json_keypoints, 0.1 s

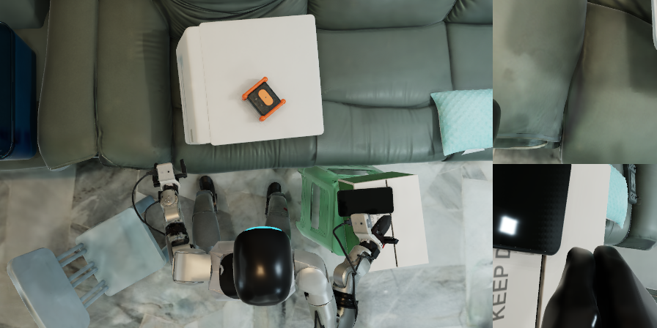R 89 -383 847, 62 -60 -51, 17 -53 83, 0. L 213 280 630, 71 18 -68, 19 -98 -7, 78. Camera 274 24 1900, -4 0 -100, 4 -100 0
{"right": {"points": [14.8, -311.5, 908.0, 87.2, -377.8, 838.3, 90.6, -388.5, 854.8]}, "left": {"points": [128.8, 258.2, 712.6, 222.7, 232.3, 627.1, 204.2, 328.3, 633.8]}}

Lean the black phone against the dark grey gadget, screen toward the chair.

{"right": {"points": [-4.0, -284.0, 893.8, 75.5, -357.1, 840.6, 79.0, -364.2, 859.6]}, "left": {"points": [128.8, 258.3, 712.7, 222.7, 232.4, 627.1, 204.2, 328.4, 633.8]}}
